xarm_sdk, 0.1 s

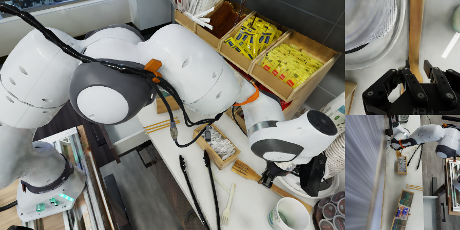R 635 -324 29, 0 0 -100, -91 -42 0, 35. Camera 226 -392 708, 29 55 -78, 88 -47 0
arm.set_servo_cartesian([634.6, -323.8, 29.2, -179.8, -0.1, -64.9])
arm.set_gripper_position(335)

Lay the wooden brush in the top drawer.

arm.set_servo_cartesian([634.8, -323.8, 29.3, -179.8, -0.1, -65.0])
arm.set_gripper_position(329)
